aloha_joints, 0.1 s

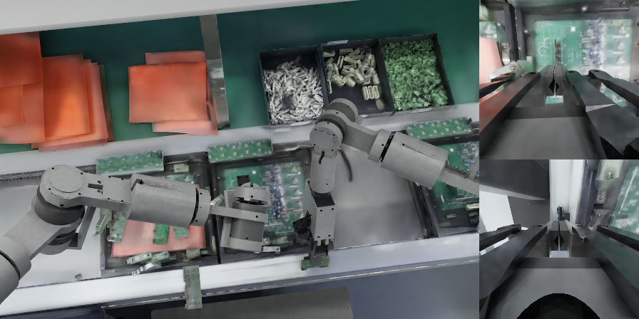R joints 142 -85 -142 -56 67 99 -37, 236 -147 153, -44 1 -90, 90 3 -44, 1. L joints 29 103 12 -59 -48 67 -105, 388 0 149, 29 0 -96, 0 -100 0, 1. Camera 18 53 1238, 40 -5 -91, -12 -99 0
[0.498, 1.805, 0.210, -1.037, -0.839, 1.172, -1.840, 0.02, 2.474, -1.477, -2.470, -0.970, 1.169, 1.728, -0.648, 0.02]

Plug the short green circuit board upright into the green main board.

[0.501, 1.808, 0.213, -1.025, -0.842, 1.164, -1.833, 0.00, 2.474, -1.477, -2.470, -0.970, 1.169, 1.728, -0.648, 0.00]
